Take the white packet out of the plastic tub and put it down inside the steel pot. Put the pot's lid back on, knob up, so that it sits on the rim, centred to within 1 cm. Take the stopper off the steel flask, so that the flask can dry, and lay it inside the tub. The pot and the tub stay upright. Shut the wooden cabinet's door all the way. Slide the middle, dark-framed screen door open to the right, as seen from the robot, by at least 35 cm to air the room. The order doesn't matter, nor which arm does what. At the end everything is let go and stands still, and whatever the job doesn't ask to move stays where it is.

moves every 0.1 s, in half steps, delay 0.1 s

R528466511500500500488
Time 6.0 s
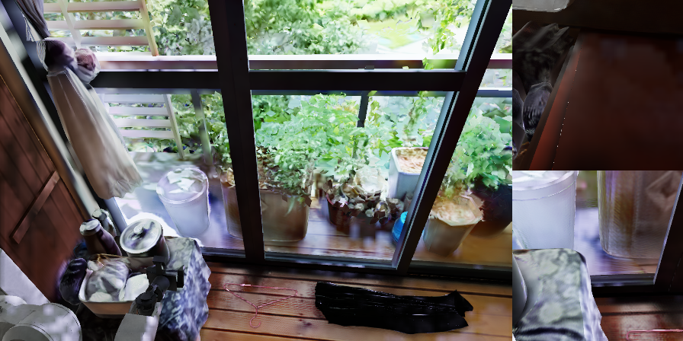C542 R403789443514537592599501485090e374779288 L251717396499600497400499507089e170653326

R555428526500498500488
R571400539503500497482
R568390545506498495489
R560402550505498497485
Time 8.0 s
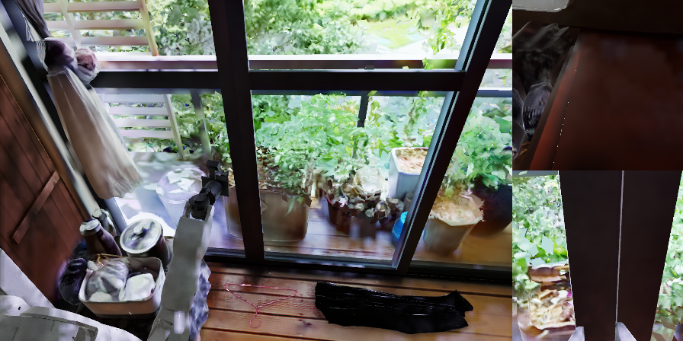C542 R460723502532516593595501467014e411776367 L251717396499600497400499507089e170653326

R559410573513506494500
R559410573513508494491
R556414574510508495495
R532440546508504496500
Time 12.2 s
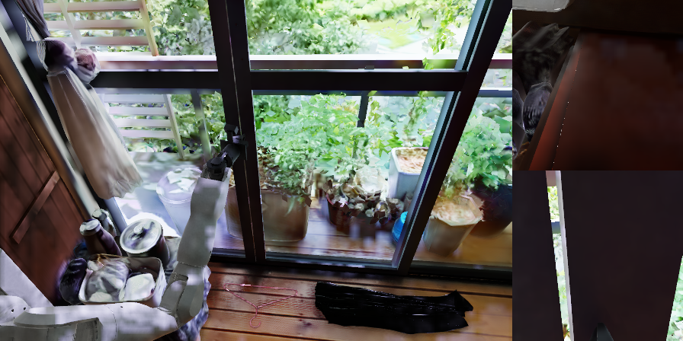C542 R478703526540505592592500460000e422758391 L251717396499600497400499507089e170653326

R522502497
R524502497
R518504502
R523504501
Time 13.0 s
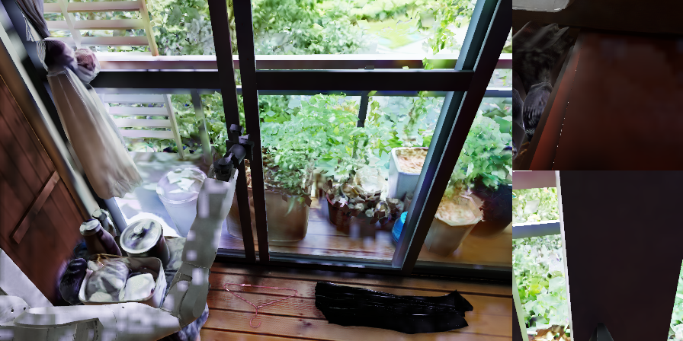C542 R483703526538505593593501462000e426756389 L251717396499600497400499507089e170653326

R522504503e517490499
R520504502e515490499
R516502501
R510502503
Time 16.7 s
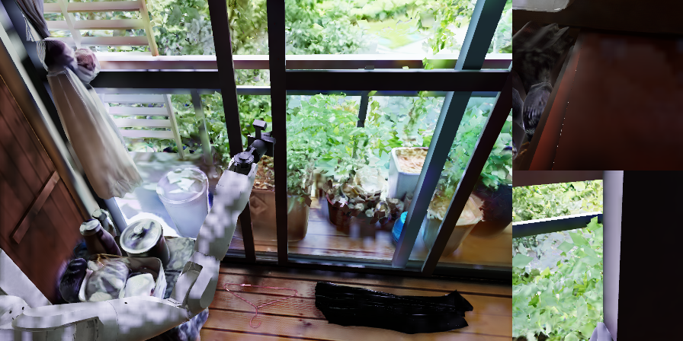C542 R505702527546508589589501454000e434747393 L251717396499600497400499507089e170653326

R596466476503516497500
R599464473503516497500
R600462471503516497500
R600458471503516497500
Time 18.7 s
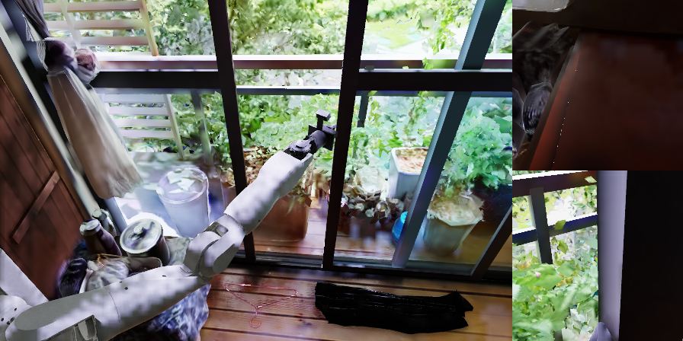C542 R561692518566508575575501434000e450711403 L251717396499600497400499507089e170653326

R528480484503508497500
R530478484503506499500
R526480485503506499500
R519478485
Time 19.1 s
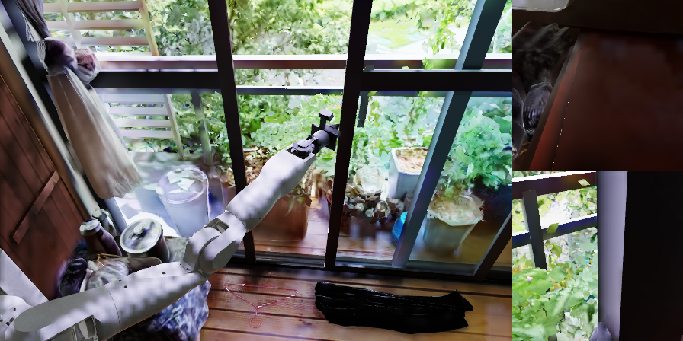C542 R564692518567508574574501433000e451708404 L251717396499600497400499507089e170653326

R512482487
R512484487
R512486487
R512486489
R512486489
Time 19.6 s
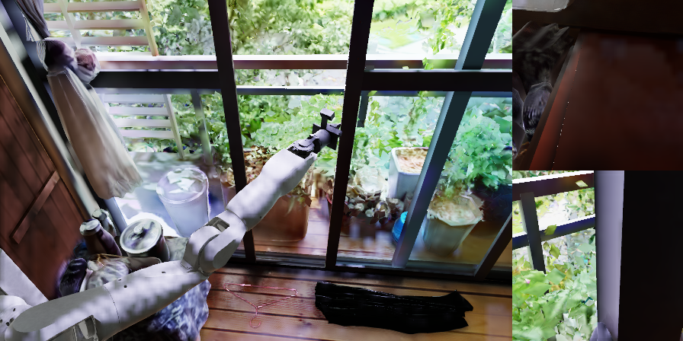C542 R565691518567507574574501432000e451707404 L251717396499600497400499507089e170653326

R509488490
R506492494
R503498497
hold
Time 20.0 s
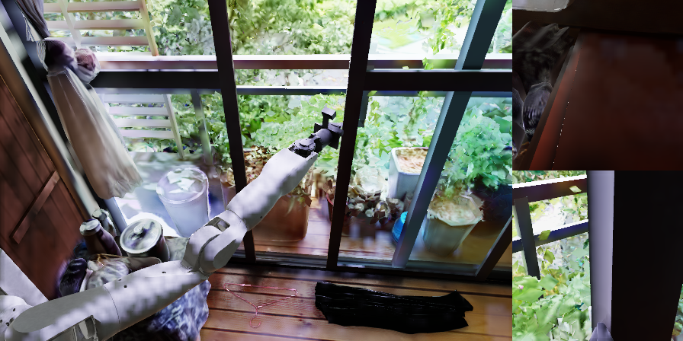C542 R566689516569506572572501431000e451707403 L251717396499600497400499507089e170653326

R497504501
R497504501
R497504501
R497504503
R499504504
R486504491
R476502482
R462508475
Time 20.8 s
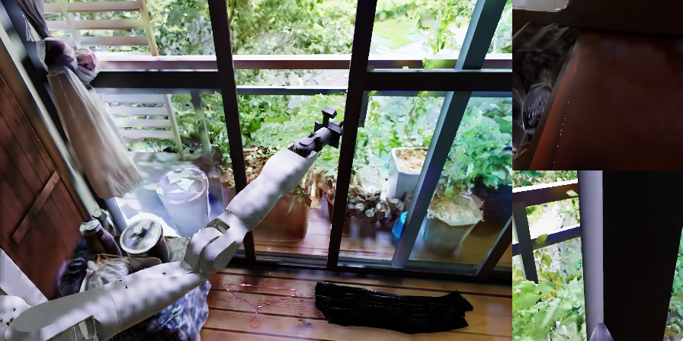C542 R566685514570504571571501430000e452709402 L251717396499600497400499507089e170653326

R460528487496494501500
R463532497494494500500
R457524489495496503500
R460514494
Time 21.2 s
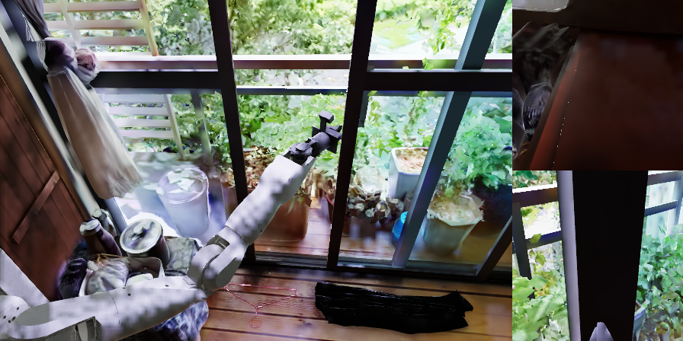C542 R564686507571504571571500429000e453719397 L251717396499600497400499507089e170653326

R450514486
R456528488497494503500
R449532507492488487514
R450544526484482476506
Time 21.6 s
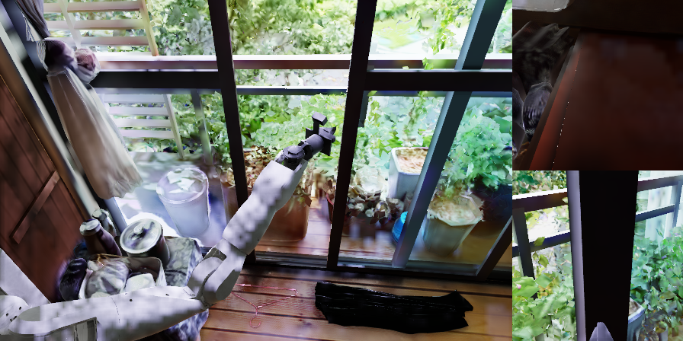C542 R557683502570502571571499430001e452729391 L251717396499600497400499507089e170653326

R444544531482478471505
R448542523482480471500
R450534518482480469505
R448532517482480471505
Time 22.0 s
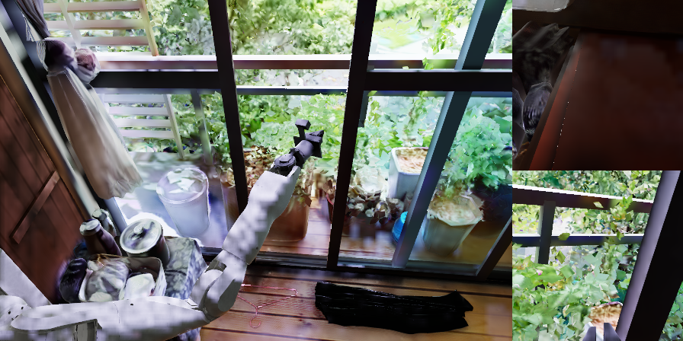C542 R547689506561496579577477440005e454734383 L251717396499600497400499507089e170653326

R444538518481478473505
R439542520481476473500
R440548519479478472500
R441548515479478472500
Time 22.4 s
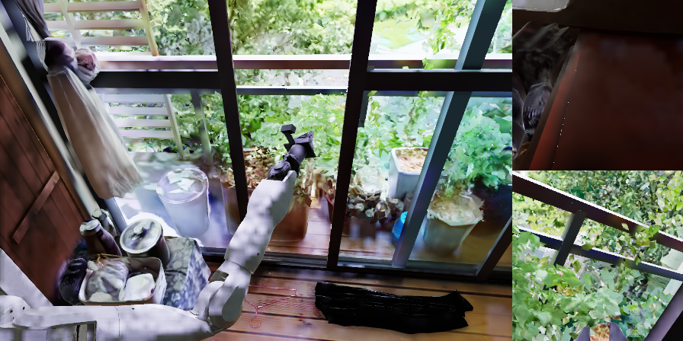C542 R537692509548493588576454455010e458736375 L251717396499600497400499507089e170653326

R434544515479476474505
R434542515479478474505
R430544516481478475506
R428548515481476475500
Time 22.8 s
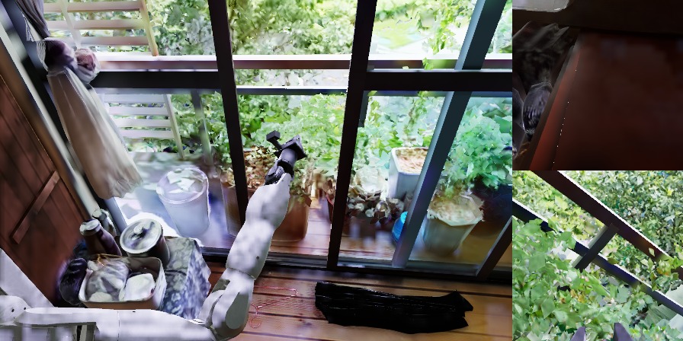C542 R525697511533495594570434472015e462735367 L251717396499600497400499507089e170653326

R426554514478476476505
R429556511478476476500
R454538506485484487500
R455536504485486487500
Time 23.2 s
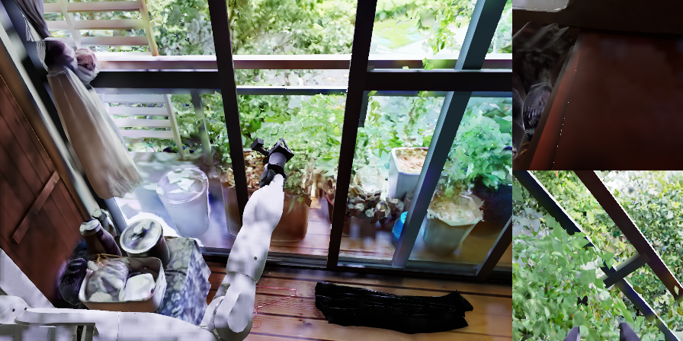C542 R511703514518502598560421491020e466734362 L251717396499600497400499507089e170653326

R437540507483482482500
R448536506485484487500
R448538505485484487505
R438546503481482481505
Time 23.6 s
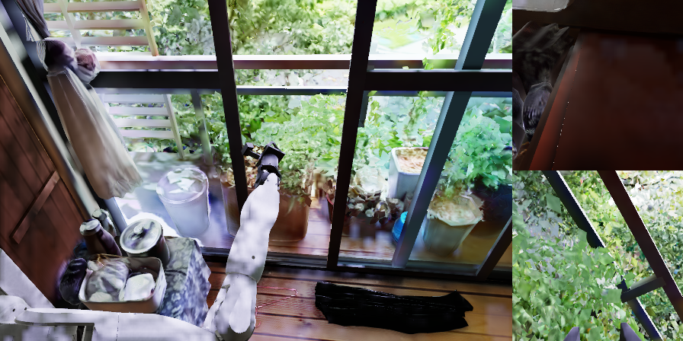C542 R502706514508508599551414503021e468732360 L251717396499600497400499507089e170653326

R446540504483484486500
R451538501487486488500
R444548499483484482500
R448542498483484486500
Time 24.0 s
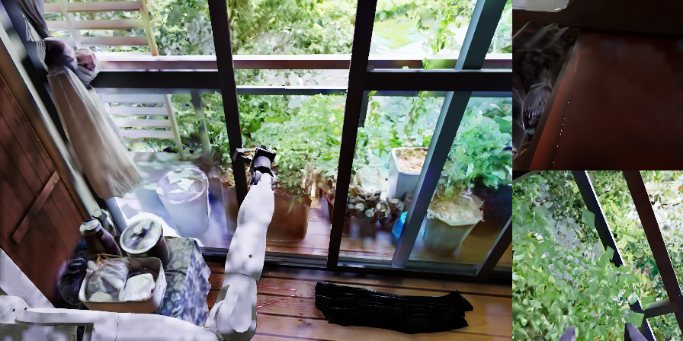C542 R492711514499516599538409515024e469730358 L251717396499600497400499507089e170653326

R446546498483484486506
R443552494482484484506
R445544495485484487500
R443538494485484487500
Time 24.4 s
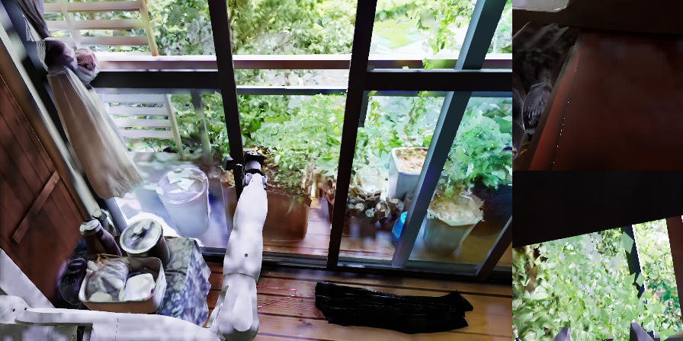C542 R481719513490526596525407528030e470728356 L251717396499600497400499507089e170653326

R437542493483484482500
R446534493486486485500
R446536493485486487506
R442546490482484484506
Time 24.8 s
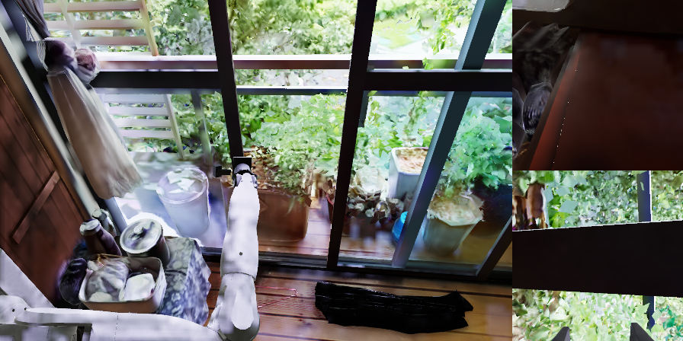C542 R471724512484536592510408537031e471727356 L251717396499600497400499507089e170653326

R442542490484484484500
R440540489486484485500e494510505
R437542486484484484500e494512506
R439544487485486487500
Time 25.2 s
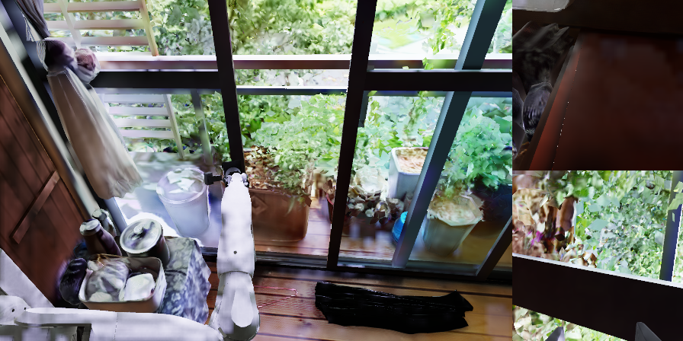C542 R461730510480547586494412546035e471726356 L251717396499600497400499507089e170653326

R438548484485486487506
R434550483484484484506
R434546483484484484500
R436542484485486487500
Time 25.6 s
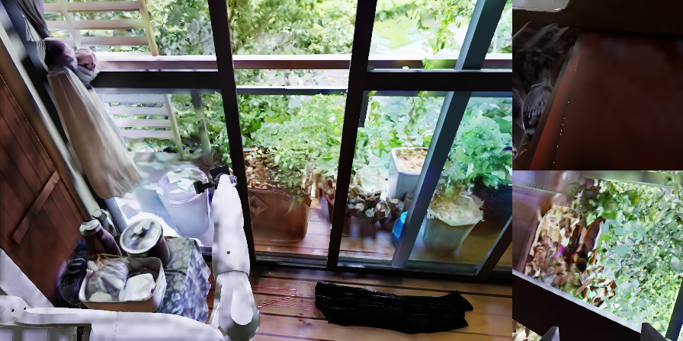C542 R450737506477557579479418553040e471727356 L251717396499600497400499507089e170653326

R432542483486486485500
R431546480484484484500
R452530487490490493500
R456528488490492493506
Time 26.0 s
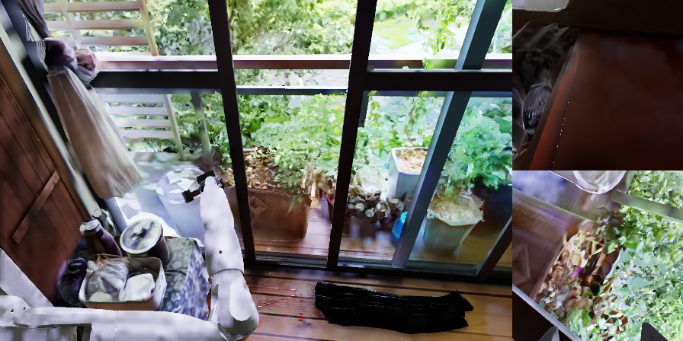C542 R437744502475566571465426556040e470727358 L251717396499600497400499507089e170653326

R449540482486490485506
R435548475485486483500
R454530485490490491500
R452530487490492493500
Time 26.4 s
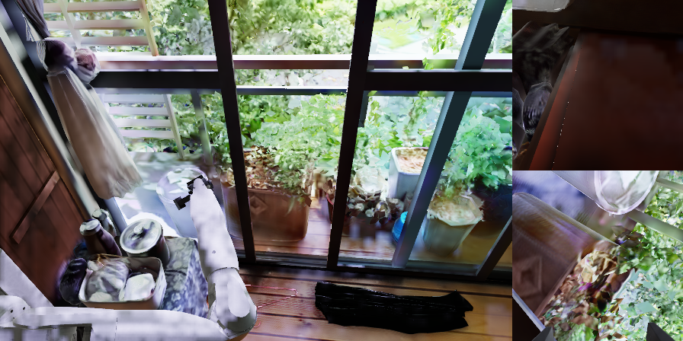C542 R429750499477573565453433558046e469729360 L251717396499600497400499507089e170653326

R447540481487490488500
R432542476485486487500
R446532485490490493500
R450530486492492491505
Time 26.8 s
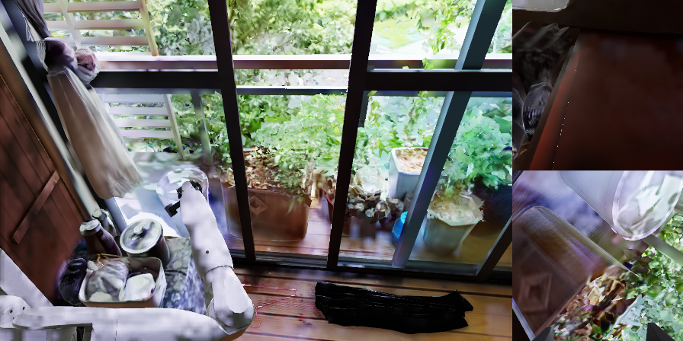C542 R419756495478579558444442559046e467730363 L251717396499600497400499507089e170653326

R444536478489490488505
R433542472486488485500
R455530484490492491500e477524518
R445528487492492493500e474528521
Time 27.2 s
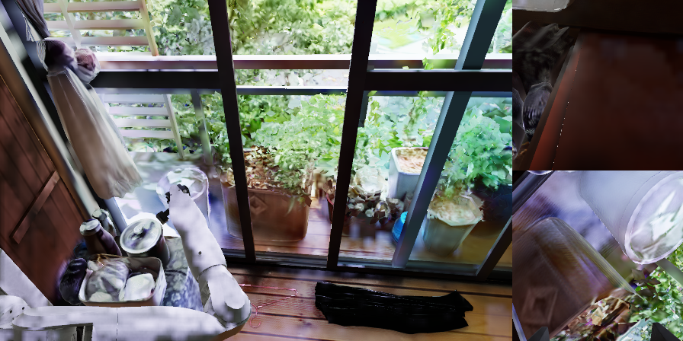C542 R410762492482584552435450558050e465733366 L251717396499600497400499507089e170653326

R442534479489492488500
R427546471485488487500
R447528481490492493500
R447526487492492491506
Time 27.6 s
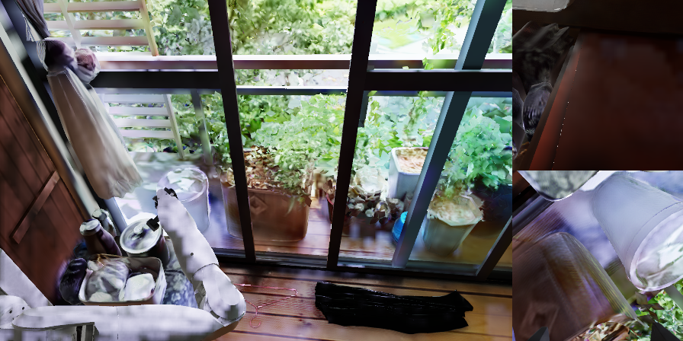C542 R400768488485588545428459556050e460737370 L251717396499600497400499507089e170653326

R444532484490492486506
R434540477486490483500
R446528485490492491500
R439522487492490491500
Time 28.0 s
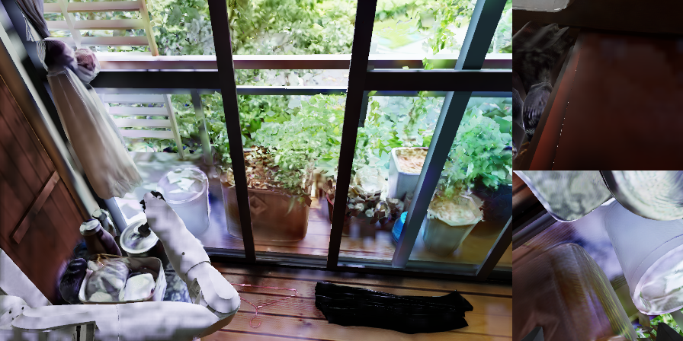C542 R391773484491592539421470554055e456740374 L251717396499600497400499507089e170653326

R440524483490490486500
R431526480488490484500
R444518486492492491500
R437510495495490490506
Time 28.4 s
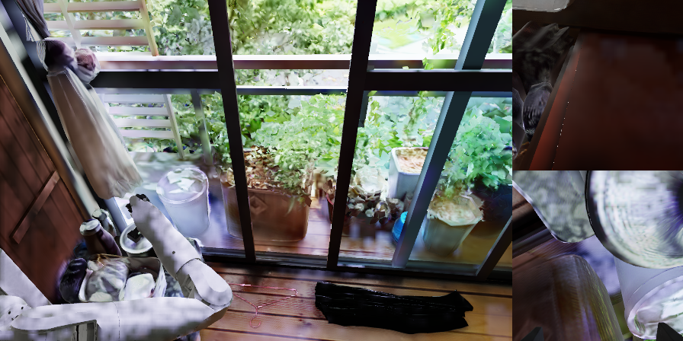C542 R380778481497594533416480550055e450743380 L251717396499600497400499507089e170653326

R432506497495490484506
R429500500495490482500
R434500498496492492500e471488545
R445498501498494493500e480478544
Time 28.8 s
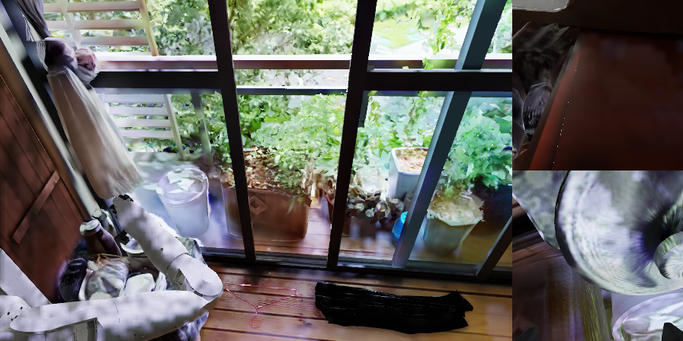C542 R372778481504595531412489545061e443745387 L251717396499600497400499507089e170653326

R465490510501496490500
R474484515502498488500
R468492507499498491500
R465502499497498495500e485476535
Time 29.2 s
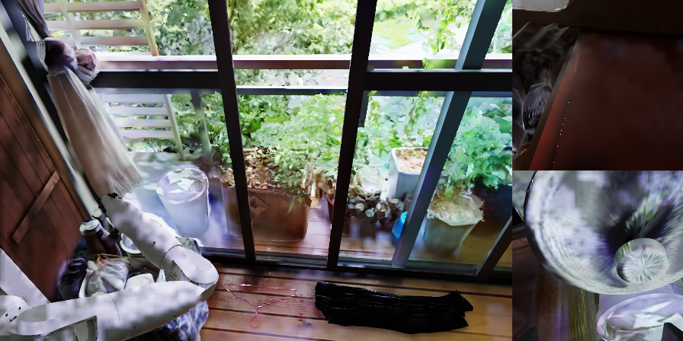C542 R363776483508594532409494541061e439741394 L251717396499600497400499507089e170653326

R471504499497498495500e494468532
R482492505
R490486512502502494500
R484498503500500494500e492476525
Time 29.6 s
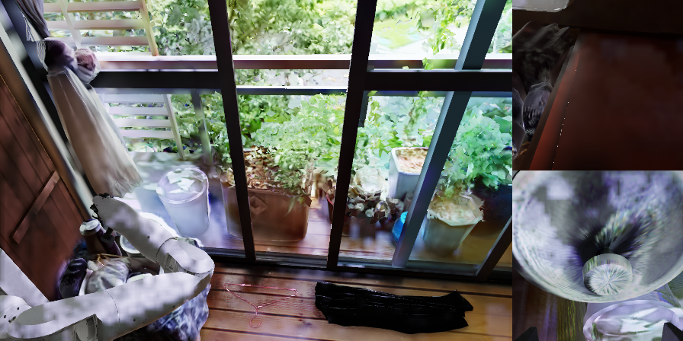C542 R357777483509595531408496538061e437738399 L251717396499600497400499507089e170653326

R484502499498500493500e493470527
R485498500
R494490506
hold
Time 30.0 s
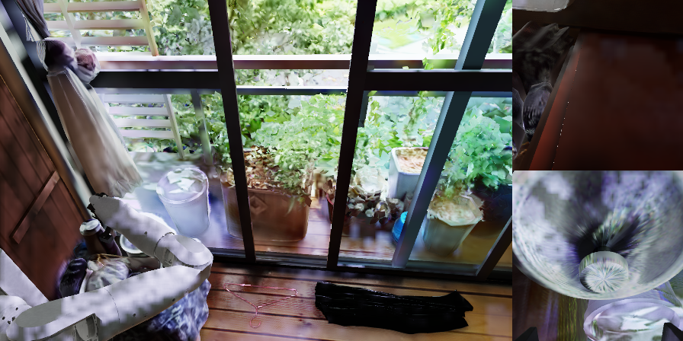C542 R356776483512594532407499538061e437734403 L251717396499600497400499507089e170653326

R497506495
R497506495
R497506497
R497504497
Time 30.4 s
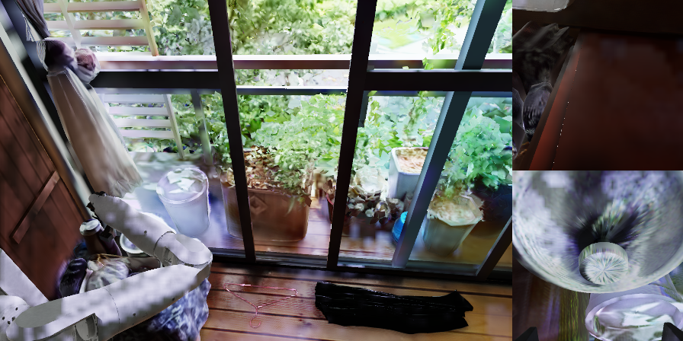C542 R356775484513594532408499539061e436733403 L251717396499600497400499507089e170653326

R499504497
hold
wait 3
R503528509
R507554519
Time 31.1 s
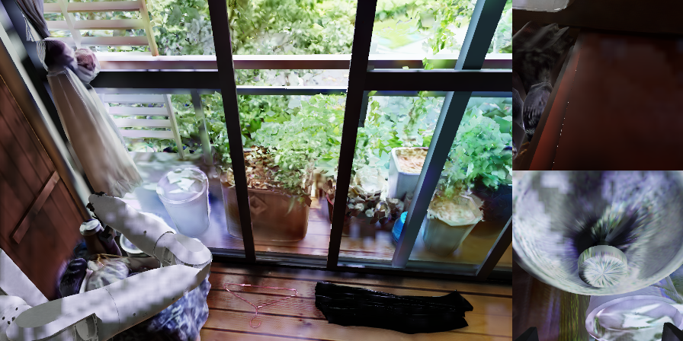C542 R356776484513594532408500539061e436734403 L251717396499600497400499507089e170653326

R508550515
R505544510e499496502
R501536515e500492506
R505526523
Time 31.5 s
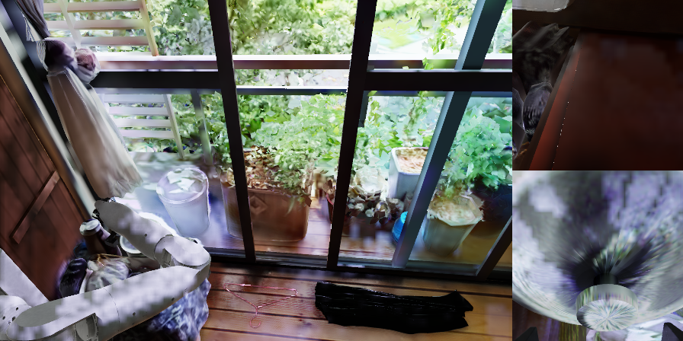C542 R357788486513594530408501539061e435735403 L251717396499600497400499507089e170653326

R506518521
R503510511
R500512506
R500514506
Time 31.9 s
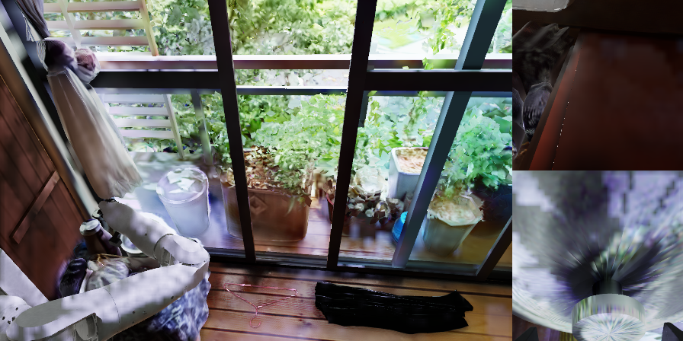C542 R358791489513594531408500540061e434735403 L251717396499600497400499507089e170653326

R502516507
R501510503e503492503
R501508504e503492505
R502506507
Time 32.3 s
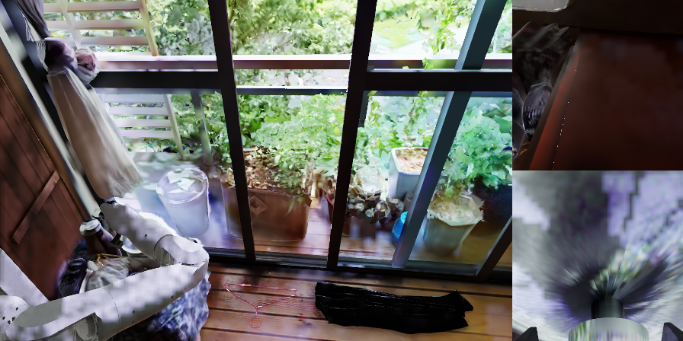C542 R358795489514594530408501539061e434736403 L251717396499600497400499507089e170653326

R505504512
R501504509
R498502506
R499498504
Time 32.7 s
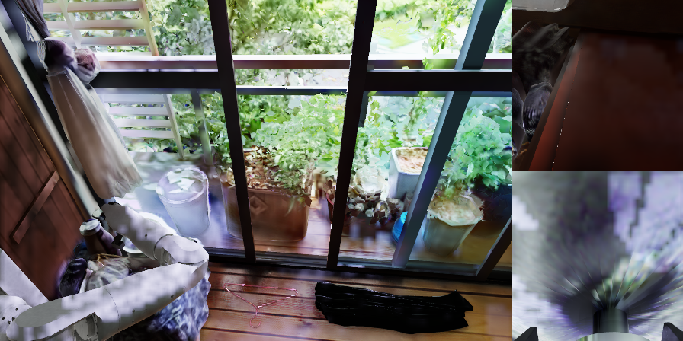C542 R359796490514594530408501539061e434736404 L251717396499600497400499507089e170653326

R499496504
R499496504
R499496504
R499496502
hold
R499498502502500501491
R501500503500500500491
R500500500500500500482
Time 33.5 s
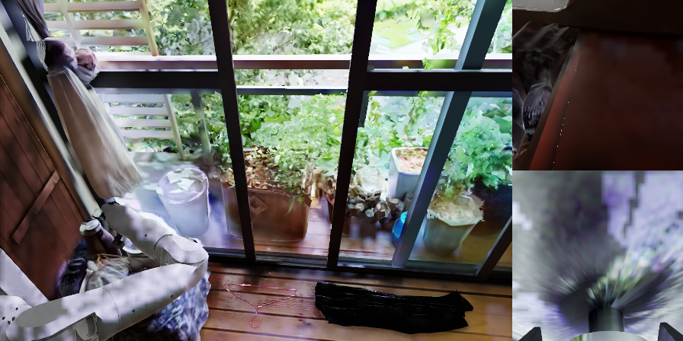C542 R359796491513594531408500539054e434736404 L251717396499600497400499507089e170653326

R500500500500500500482
R501500498500500500482
R500500500500500500482
R500500500500500500491
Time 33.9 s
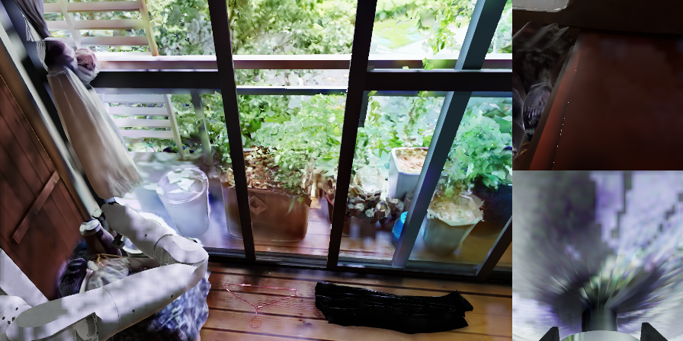C542 R358796491513594531408500539040e434736404 L251717396499600497400499507089e170653326

R500500500500500500491
R500500500500500500491
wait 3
R501492503
R501484504
R499478508
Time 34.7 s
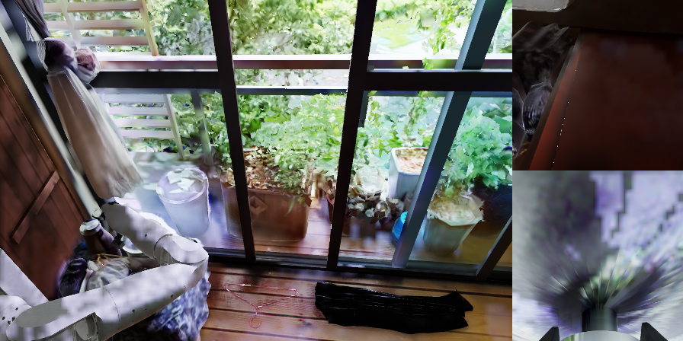C542 R358796491513594531408500539040e434735404 L251717396499600497400499507089e170653326

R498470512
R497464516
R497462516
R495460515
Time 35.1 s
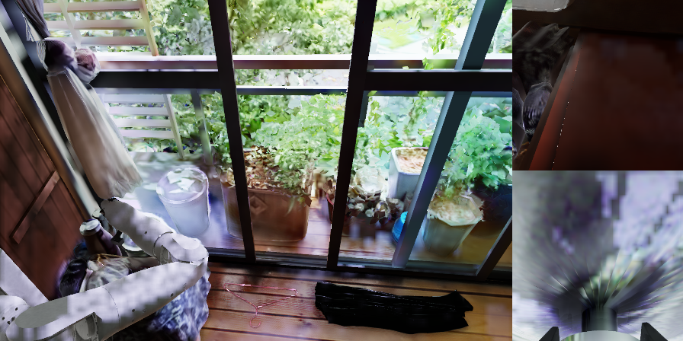C542 R359792492513594530408500539040e434734405 L251717396499600497400499507089e170653326

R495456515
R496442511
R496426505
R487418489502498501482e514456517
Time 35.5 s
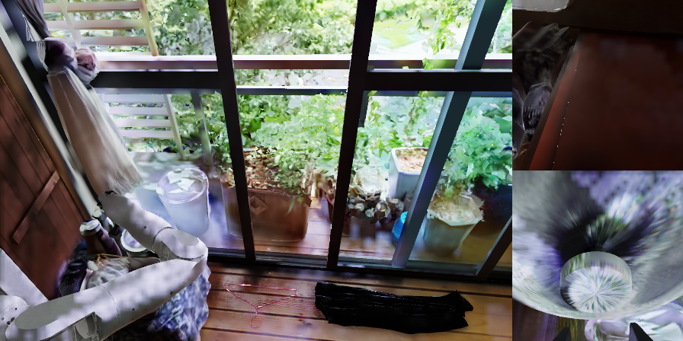C542 R358783494513594531408500539029e434730407 L251717396499600497400499507089e170653326

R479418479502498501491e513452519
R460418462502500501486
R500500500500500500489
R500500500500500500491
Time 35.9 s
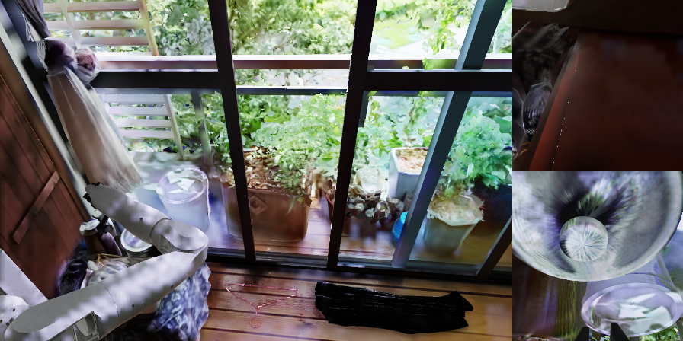C542 R354769489513594531408500539011e435724410 L251717396499600497400499507089e170653326

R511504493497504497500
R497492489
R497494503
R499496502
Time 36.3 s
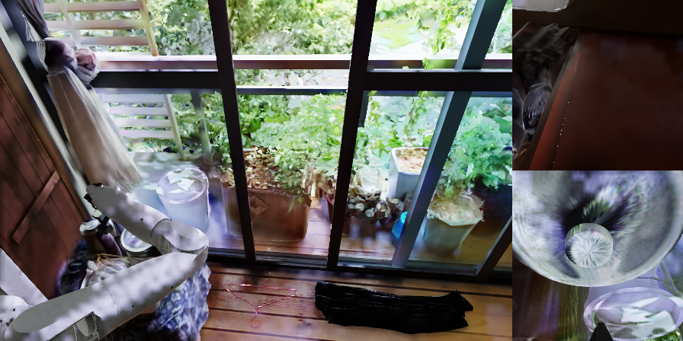C542 R354770488514595530408501539000e435724410 L251717396499600497400499507089e170653326

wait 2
R504516501502500501540
R507536498504500501540
R509550492502500501540
R511562487498500499533e512506489
